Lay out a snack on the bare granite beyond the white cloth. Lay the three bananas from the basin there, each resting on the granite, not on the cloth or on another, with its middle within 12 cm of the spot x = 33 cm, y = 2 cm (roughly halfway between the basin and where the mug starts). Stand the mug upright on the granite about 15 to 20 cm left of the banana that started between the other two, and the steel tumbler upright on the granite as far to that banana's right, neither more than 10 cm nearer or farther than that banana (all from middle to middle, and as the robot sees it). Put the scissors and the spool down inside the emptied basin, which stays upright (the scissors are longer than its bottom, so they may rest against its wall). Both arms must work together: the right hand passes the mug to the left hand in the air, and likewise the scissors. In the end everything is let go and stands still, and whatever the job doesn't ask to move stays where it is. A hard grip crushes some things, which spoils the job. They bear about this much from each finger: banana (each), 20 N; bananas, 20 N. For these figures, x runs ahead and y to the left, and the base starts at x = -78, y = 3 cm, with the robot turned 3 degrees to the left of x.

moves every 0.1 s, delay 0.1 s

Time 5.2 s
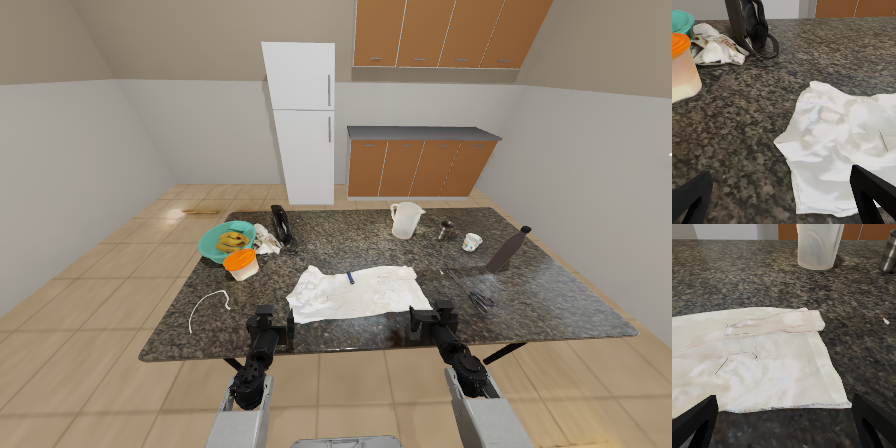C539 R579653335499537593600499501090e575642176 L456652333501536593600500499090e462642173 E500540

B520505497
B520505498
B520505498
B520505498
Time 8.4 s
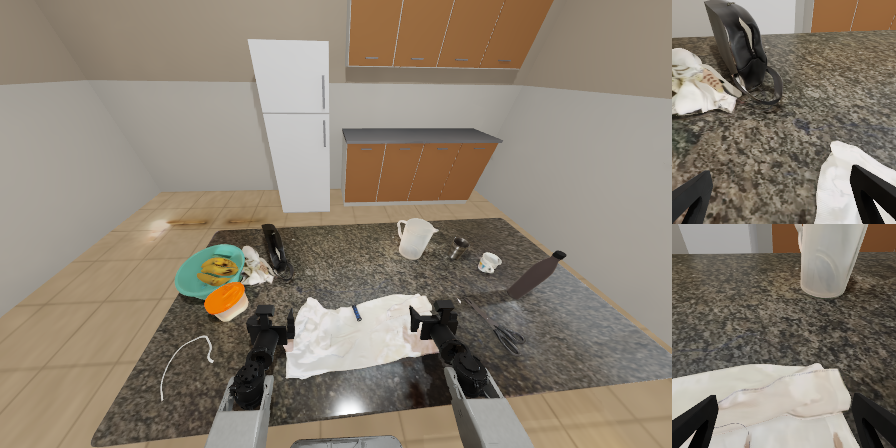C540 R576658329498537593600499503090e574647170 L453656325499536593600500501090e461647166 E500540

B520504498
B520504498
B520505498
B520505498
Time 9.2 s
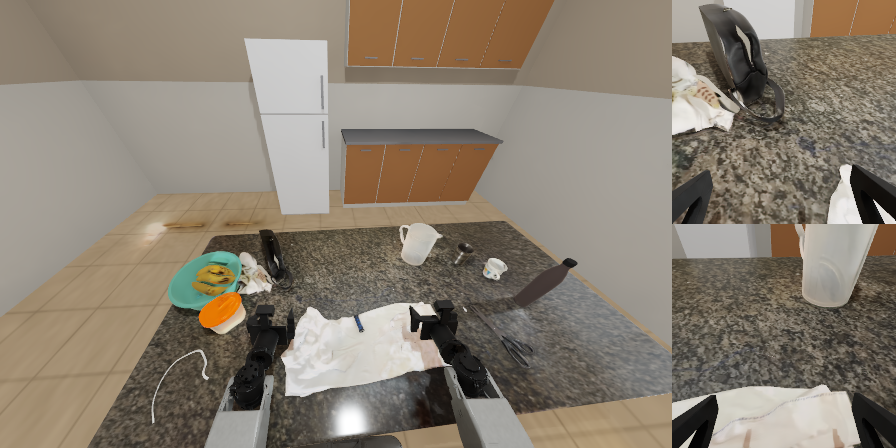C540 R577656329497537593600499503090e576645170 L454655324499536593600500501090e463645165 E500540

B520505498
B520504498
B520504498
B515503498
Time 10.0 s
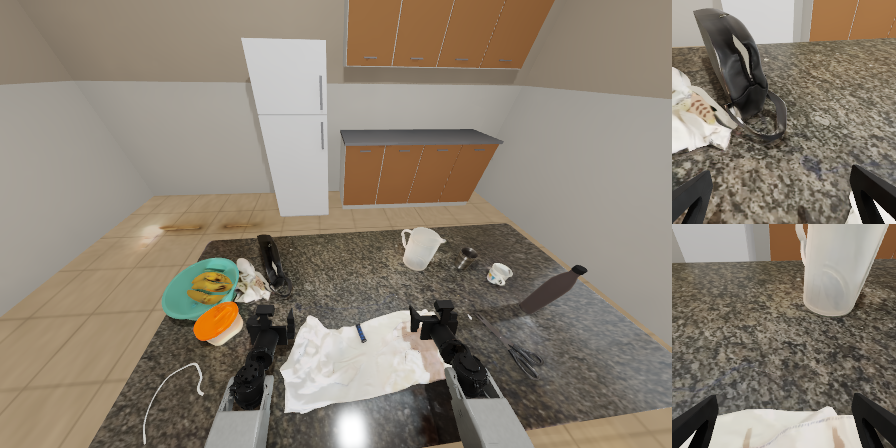C541 R577659327497537593600499503090e576648168 L454657322499536593600500501090e462647164 E500540

hold
L495491505498505503500
L489483510496510506500
L482473516495514510495
L475465519496515512495
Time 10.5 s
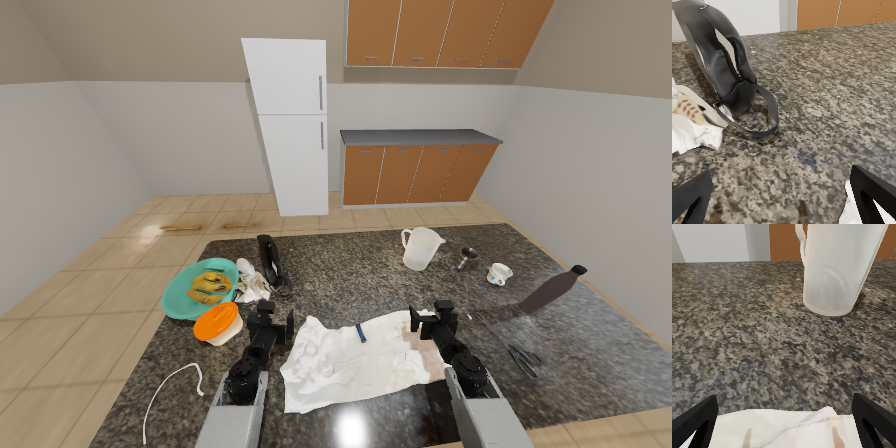C541 R577659327497537593600499503090e576648168 L455658323506541591600502493090e457648165 E500540

L476468519494518512495e420494539
L472471519493519513500e412486542
L466473519492520514495e404476544
L459473521492521515500e397465547
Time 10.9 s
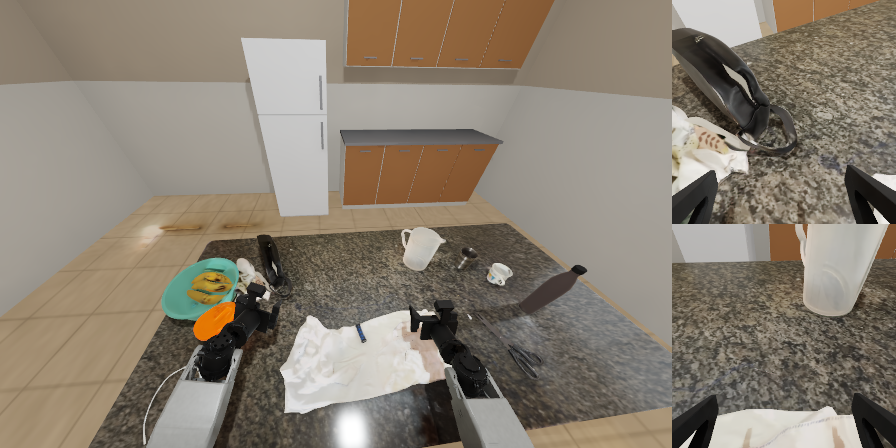C541 R577659327497537593600499503090e576648168 L447648328516547587596512475083e435648175 E500540

L466479516494517512500e417468537
L460482517492519513500e411458539
L454482518491521515500e407447541
L462485515493516512500e426454533
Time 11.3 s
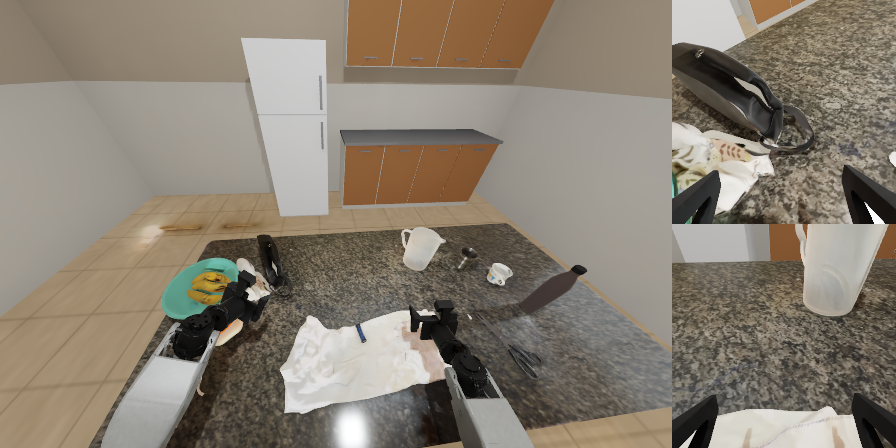C541 R577659327497537593600499503090e576648168 L438643332526555579588520457079e411640184 E500540

L456487516492518513495e423444535
L451488516492520515495e422435536
L460490513494516512500e439446529
L455491514493518513500e439439531
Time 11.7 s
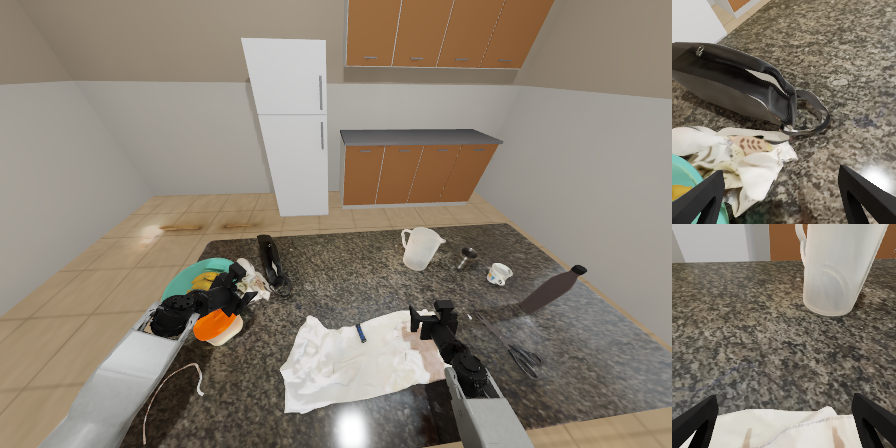C541 R577659327497537593600499503090e576648168 L429642335532564570578524442074e392629192 E500540

L451492515492520514500e441434534
L461493512494515512500e457448527
L457493513494517513495e460446528
L455495513493518513495e463445531
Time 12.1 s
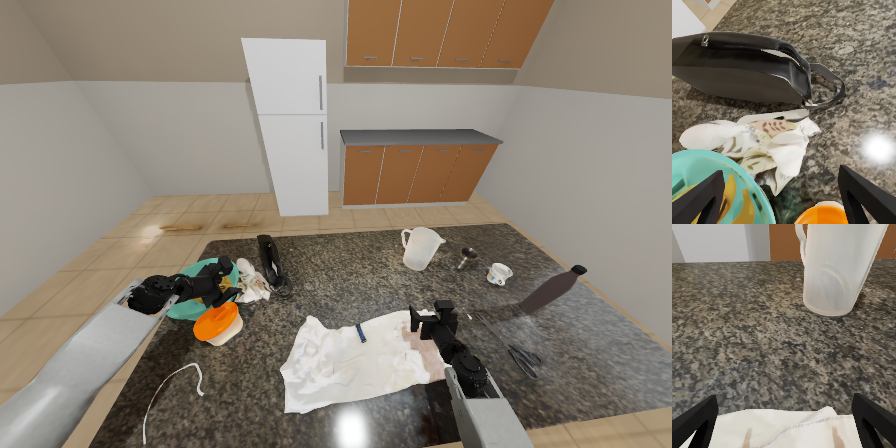C541 R577659327497537593600499503090e576648168 L417640338536572559564527428073e378614199 E500540

L466495510495512509500e475460522
L463493512496512510500e479461524
L465495511495514510500
L475494509497509508500
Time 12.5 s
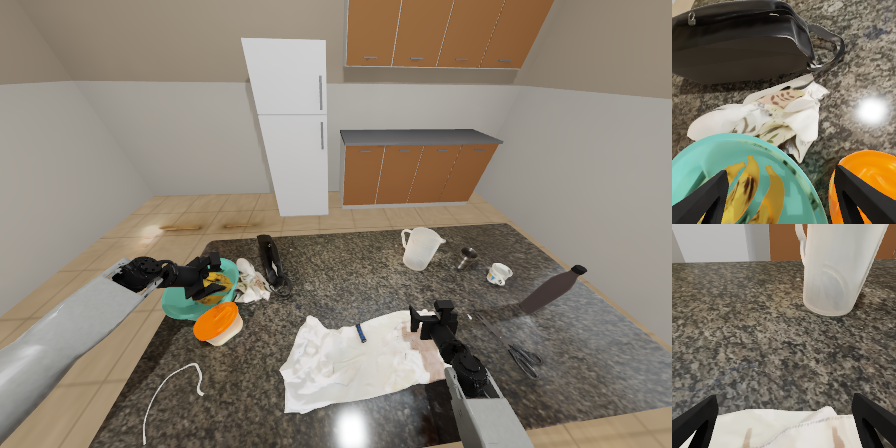C541 R577659327497537593600499503090e576648168 L405641340538581545545526415069e368600207 E500540

L484490509501502504500
L485494506499506504495
L487502503497507504495
L478501506496508506495
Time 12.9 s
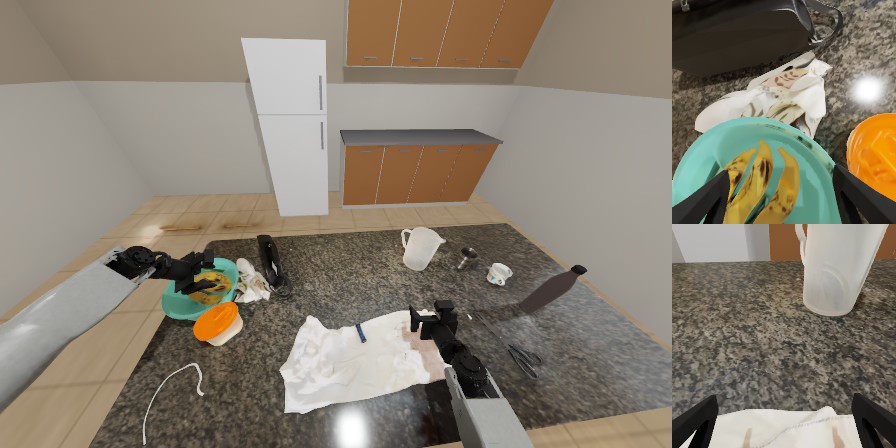C541 R577659327497537593600499503090e576648168 L399641341536585538535525410065e365593212 E500540

L479493509499507505500
L485489509501504504500
L484495507499506505500
L485501503497507504500
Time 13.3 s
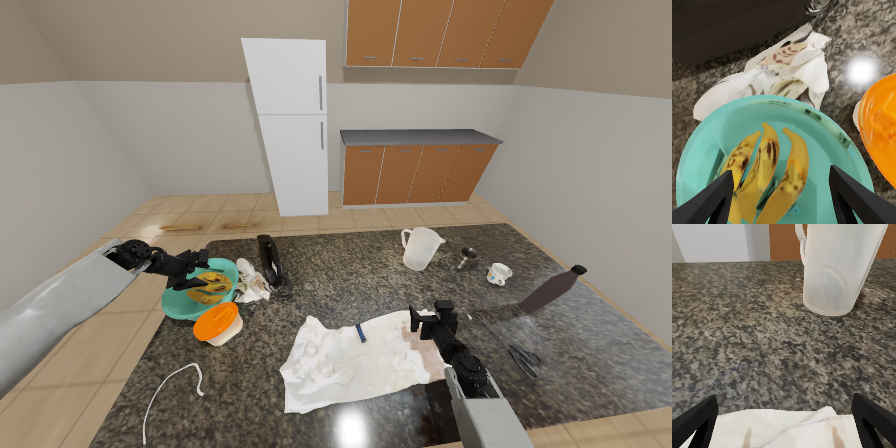C541 R577659327497537593600499503090e576648168 L392641343534588532526524406062e365591217 E500540

L478502506497509506500
L482498507499507505500
L490493508501503502500
L484501505498507504495
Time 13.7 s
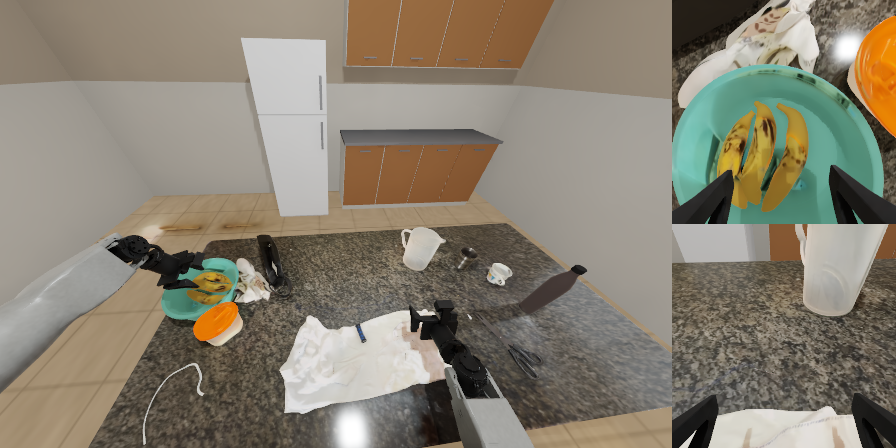C541 R577659327497537593600499503090e576648168 L384644342530592524514520403062e365591221 E500540

L473510503494514508495
L478506506497509506500
L481502508498509505500
L480505505497511506500
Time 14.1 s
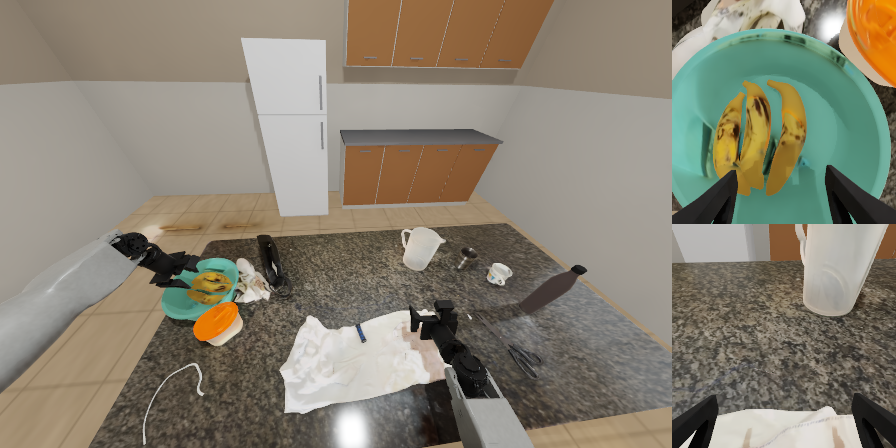C541 R577659327497537593600499503090e576648168 L377647342526595515502515401057e366592226 E500540

L478505506497509506500
L491503505499505502500
L493503503499505502495
L491504502498505503495e500495507
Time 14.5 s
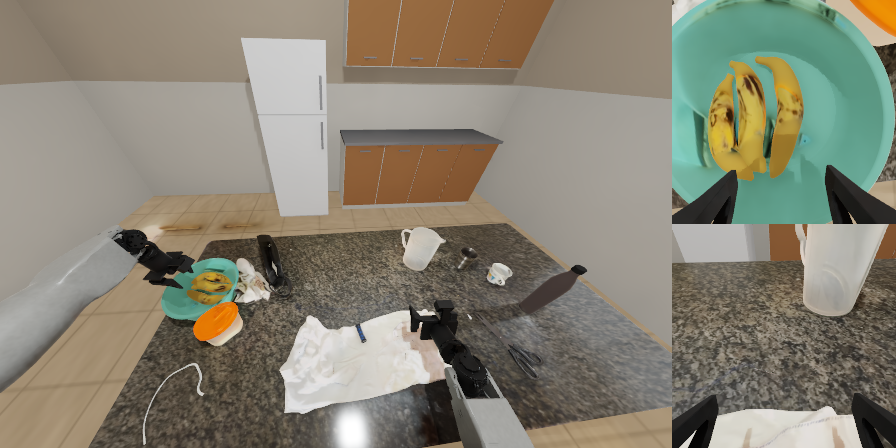C541 R577659327497537593600499503090e576648168 L370648343521597509489511401057e368594230 E500540

L490504502498505503495e499493508
L491500503499504503500
L491497503500503503500
L492498503500503502500
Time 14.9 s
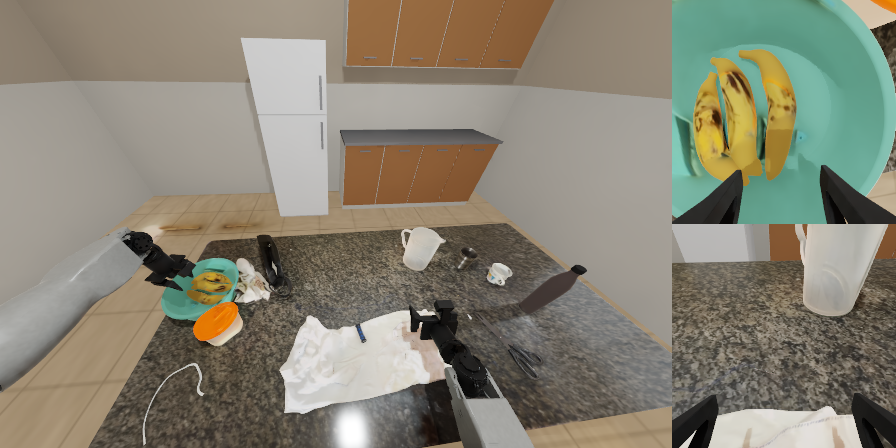C541 R577659327497537593600499503090e576648168 L368652343518598503481507402050e368593233 E500540

L493502501499503502500
L492503501499503502500
L497502501499503501500e498493504
Le498493503
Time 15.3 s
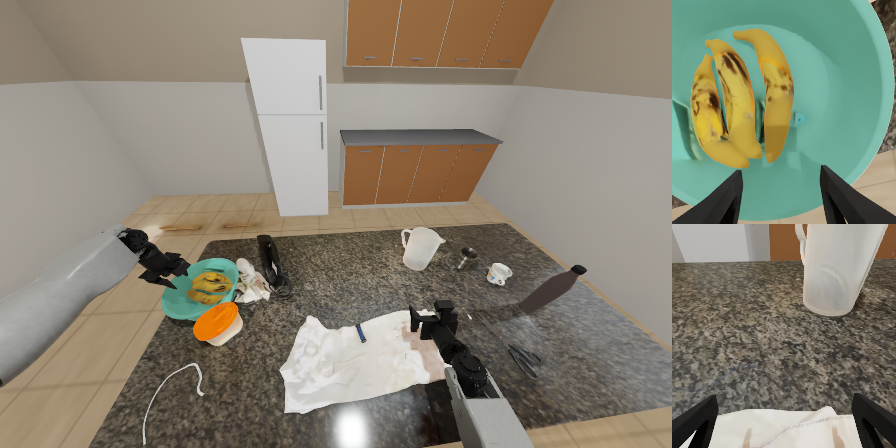C541 R577659327497537593600499503090e576648168 L364652343515599502478505403050e369592234 E500540

L500496503
L497492504
L498495502
L498498500
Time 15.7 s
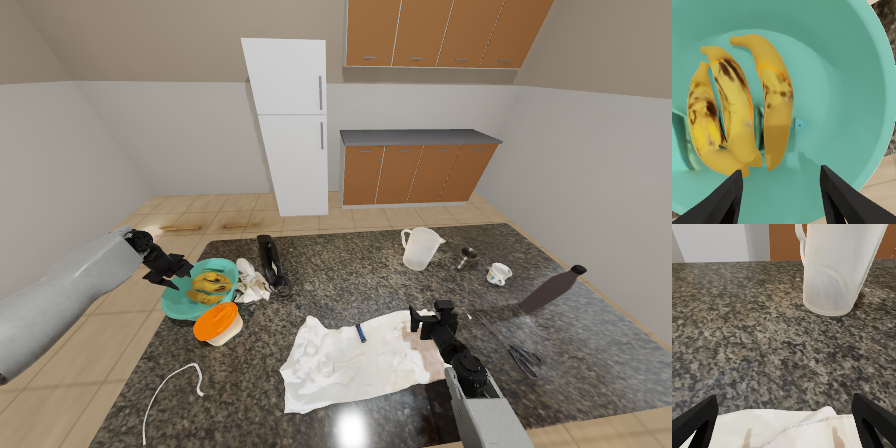C541 R577659327497537593600499503090e576648168 L365653343515599501476504403050e368592235 E500540

hold
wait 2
L502508500
L504518500
L508530500500500500495
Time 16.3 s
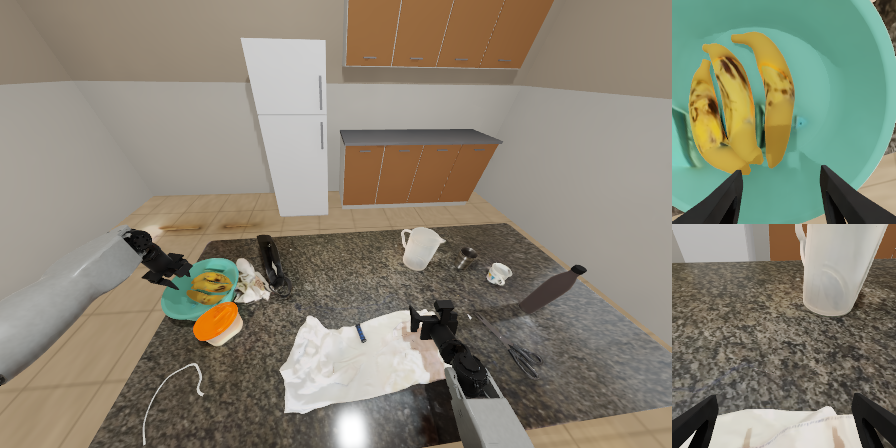C541 R577659327497537593600499503090e576648168 L364653343515599501476505403050e368592235 E500540

L511538499499500500495
L513537498
L513536499
L509534500
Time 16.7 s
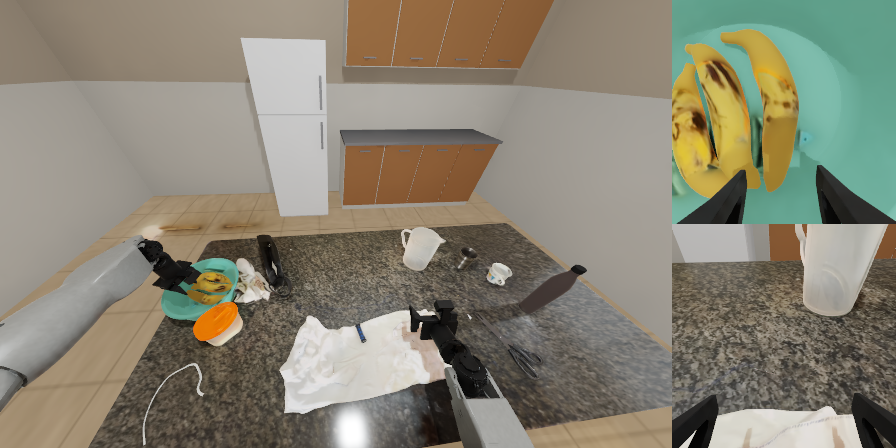C541 R577659327497537593600499503090e576648168 L366665344514599501477505403045e371596236 E500540

L508532500
L507521499
L507518498
L505518499
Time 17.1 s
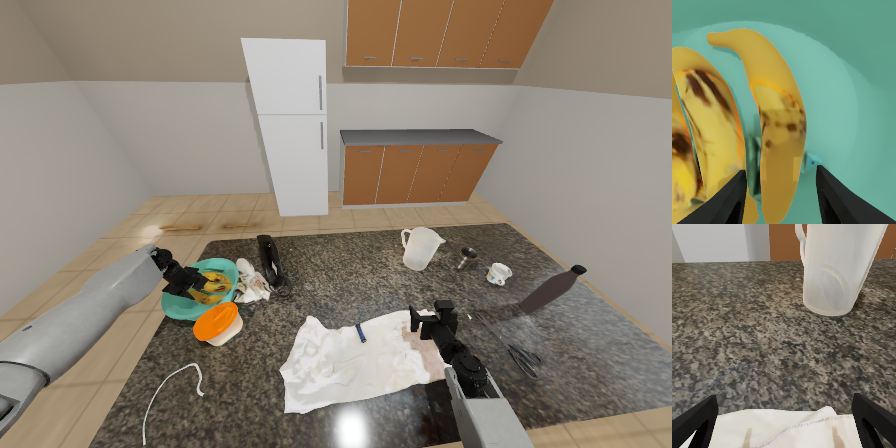C541 R577659327497537593600499503090e576648168 L368673344514599502477505403045e373600238 E500540

L504519499
L505516499
L506514498
L505512498
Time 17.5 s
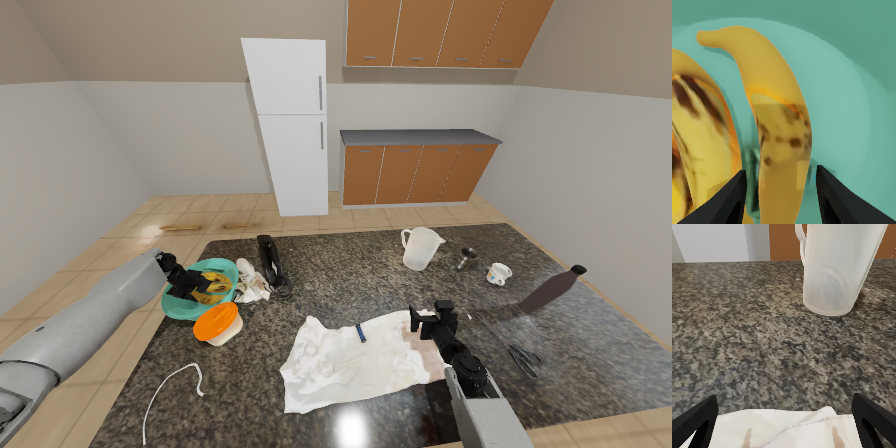C541 R577659327497537593600499503090e576648168 L368678345514599502477505403045e375602238 E500540

L504511499
L504511499
L504511499
L504509499
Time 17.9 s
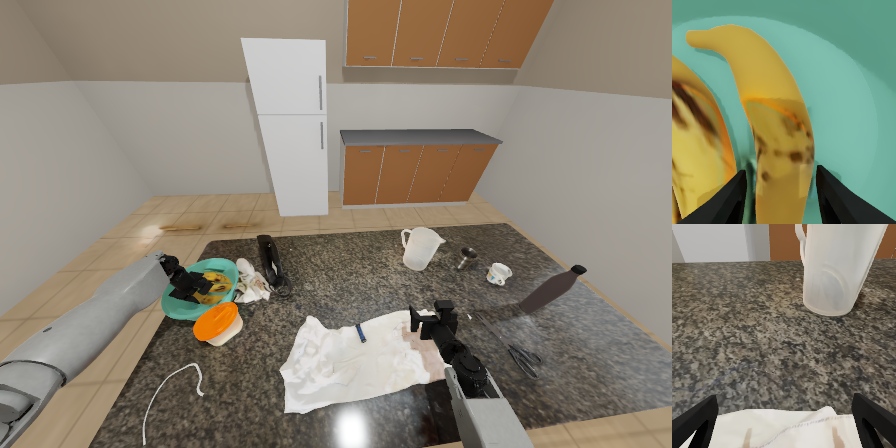C541 R577659327497537593600499503090e576648168 L369681345514599502477505403045e376603239 E500540

L504506499500500500495
L503504499500500500495
L503504498500500500494
L502503499500500500494
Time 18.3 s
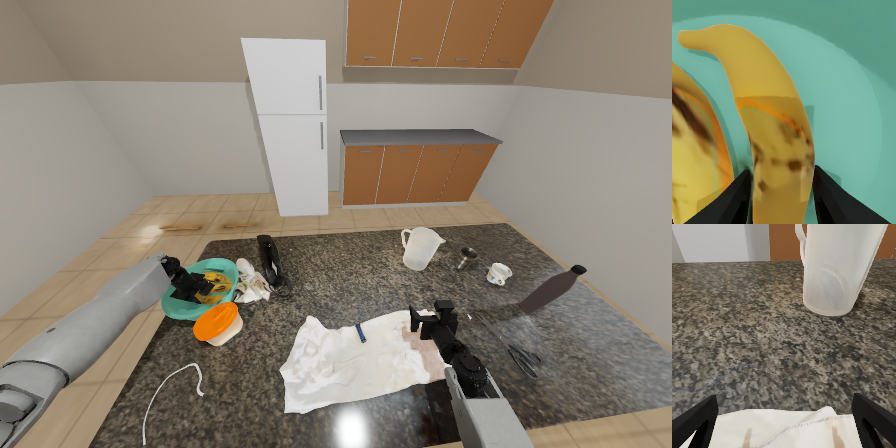C541 R577659327497537593600499503090e576648168 L369683345514599502477505403040e376604239 E500540

L502503499500500500494
L502502499500500500494
L502502499500501500495
L501502499
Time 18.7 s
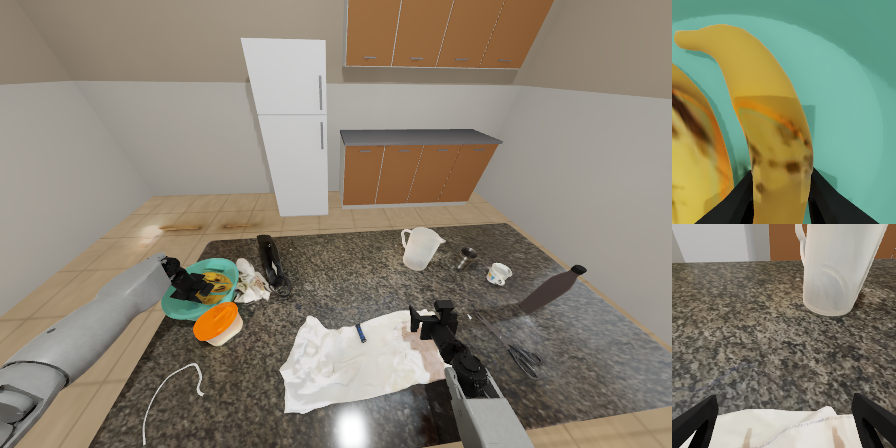C541 R577659327497537593600499503090e576648168 L369683345515599502477506403033e376604239 E500540

L501502499
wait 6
L501499500
L501497500
L501487500499500500495
L500477500499500500507
L500458502
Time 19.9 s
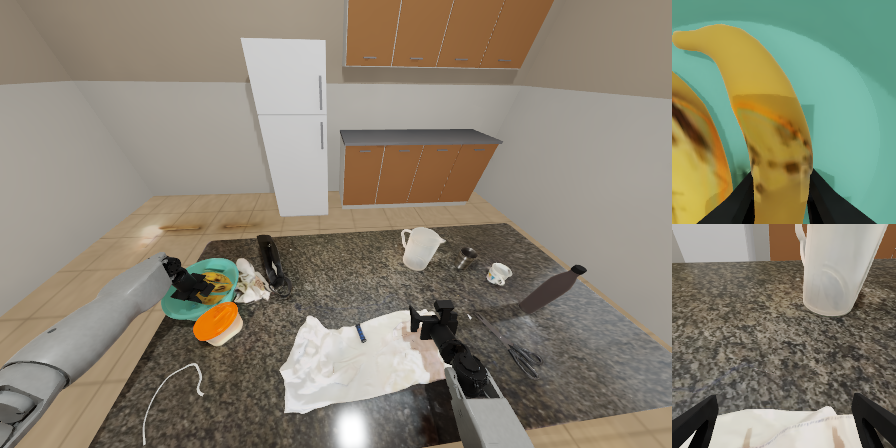C541 R577659327497537593600499503090e576648168 L371683344514599500476504403031e376604238 E500540

L497444504
L493432507
L493430508
L505435505
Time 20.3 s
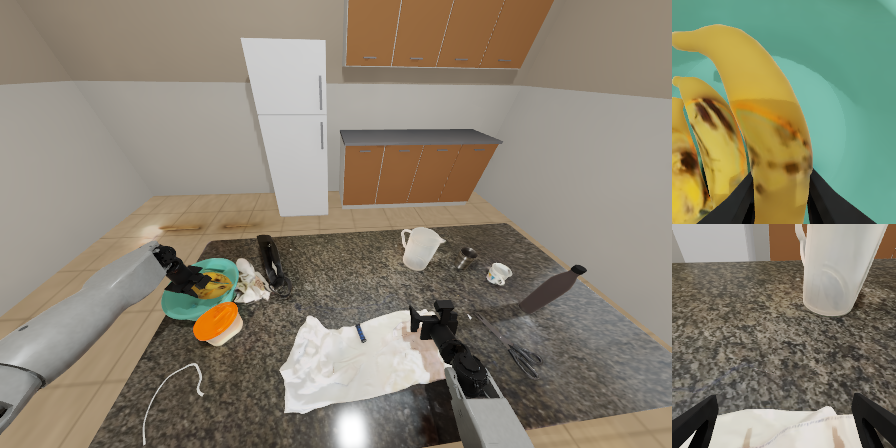C541 R577659327497537593600499503090e576648168 L373667343515599498475502403031e372598237 E500540

L514439503
L525455501501499500500
L529468500
L529477499e494487500
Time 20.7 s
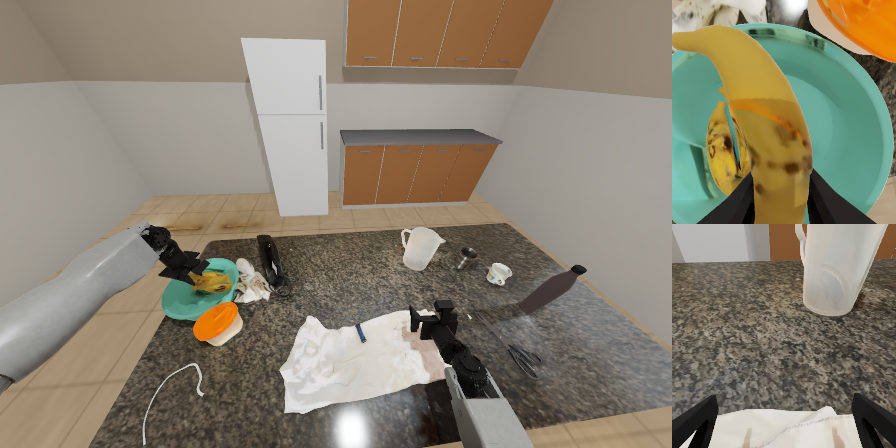C541 R577659327497537593600499503090e576648168 L380649344514599499477503403031e369592236 E500540

L532484498e495488500
L530484499
L531485501503498500500
L533488501
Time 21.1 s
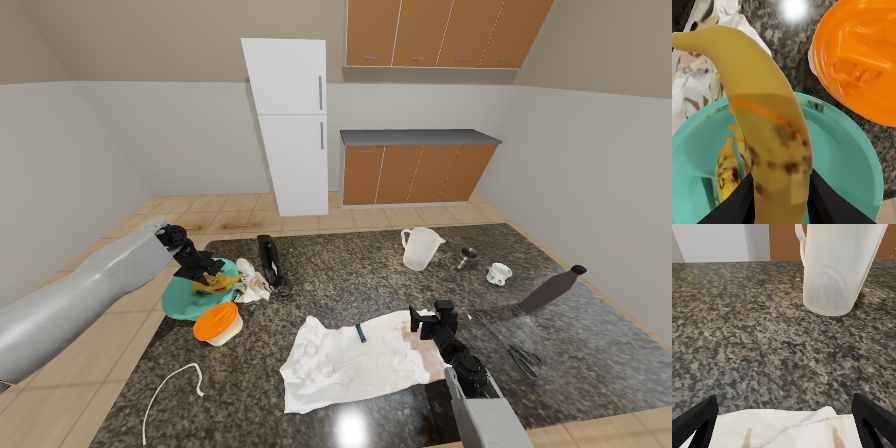C541 R577659327497537593600499503090e576648168 L394647342515599498477502403031e368591236 E500540

L534492499
L535494498
L537494500e504500510
L536494502e505500512
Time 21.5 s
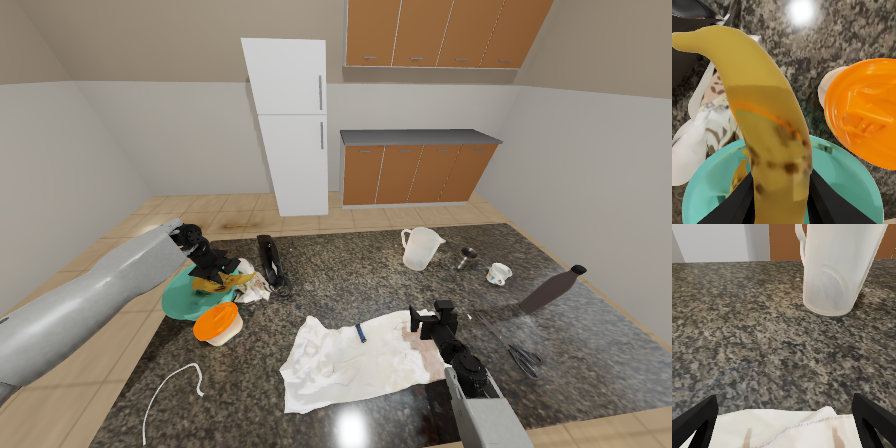C541 R577659327497537593600499503090e576648168 L405645342515599501479504402031e369592237 E500540

L534489505502499500500
L536486509
L536489509
L537493508
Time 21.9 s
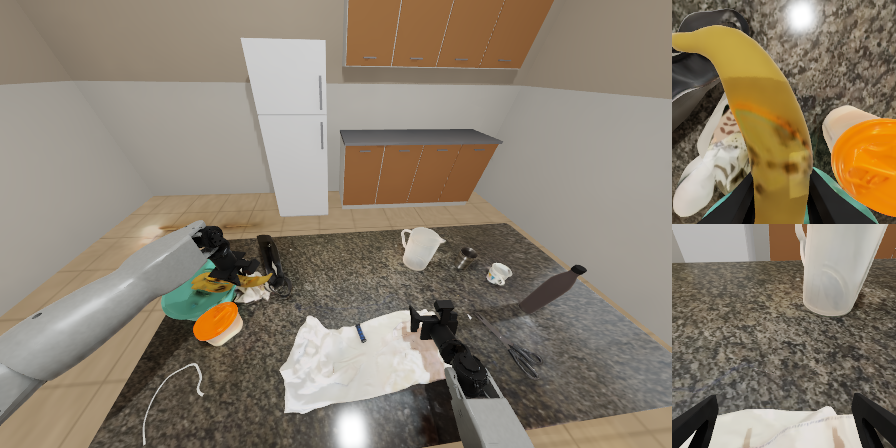C541 R577659327497537593600499503090e576648168 L421647342514599500480503402031e372595242 E500540

L537494509501499499500e511502521
L537494511e512500523
L534489516
L534487519
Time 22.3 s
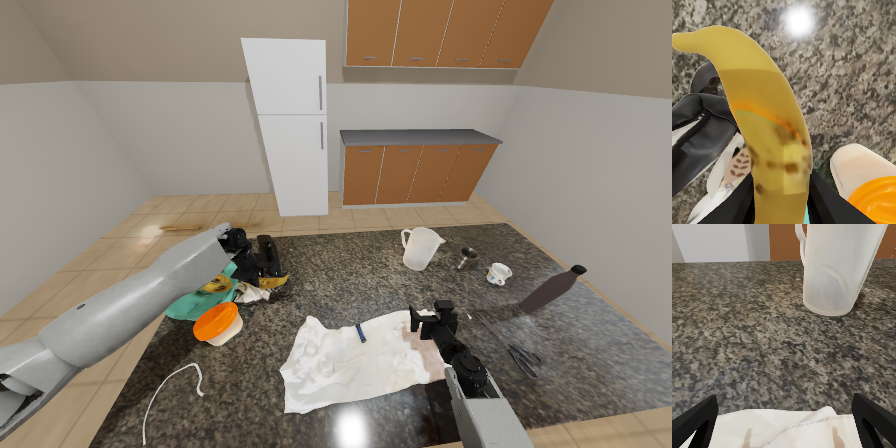C541 R577659327497537593600499503090e576648168 L436650343514599499480501402031e377598249 E500540

L535491518
L535494516
L535496516500499500500e517498527
L535496517e517495528
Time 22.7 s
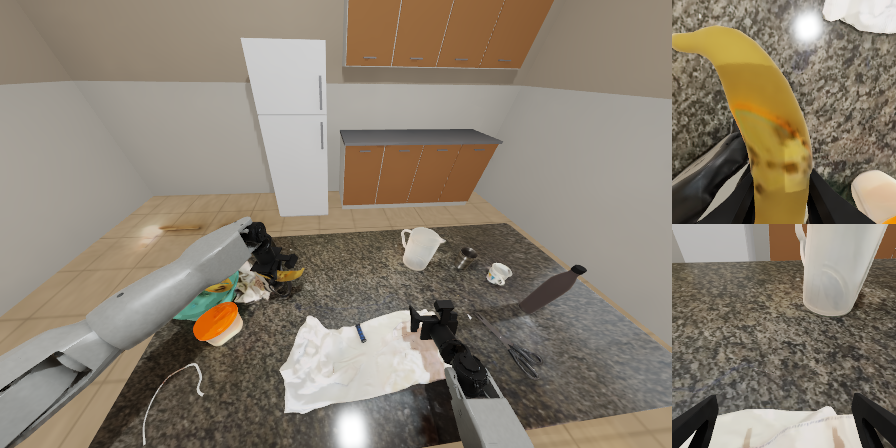C541 R577659327497537593600499503090e576648168 L450649349514599500480503402031e384602258 E500540

L532492521
L533491524503498499500
L534495521503498499500
L534498518e521498524
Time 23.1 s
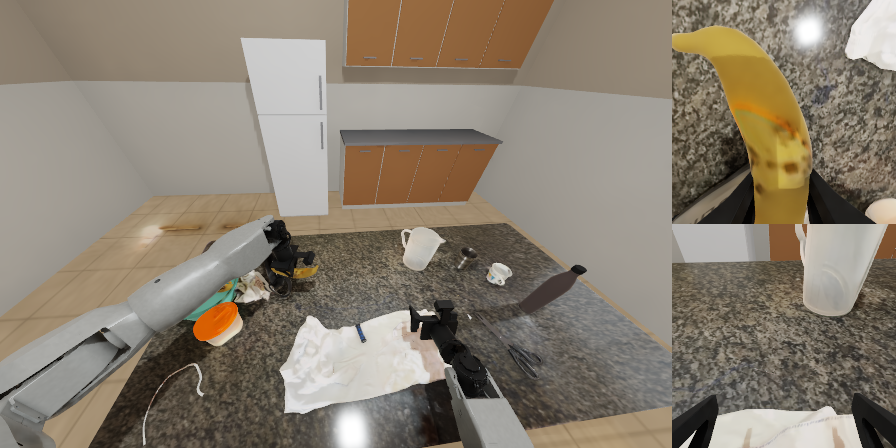C541 R577659327497537593600499503090e576648168 L463651355514599501481503402031e392603267 E500540

L534500517e521495524
L532497520
L532495523
L533497521501498499500
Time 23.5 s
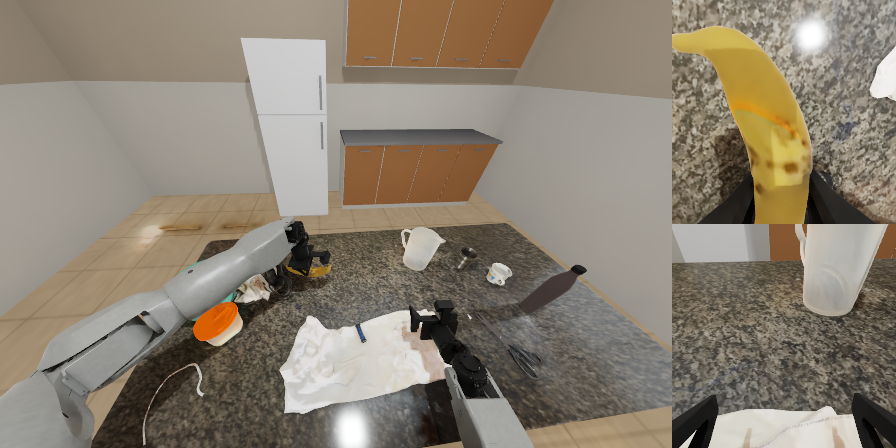C541 R577659327497537593600499503090e576648168 L476656360514599500481503402031e401605275 E500540

L534501520
L533501520e527496521
L533502519e527495521
L532498520
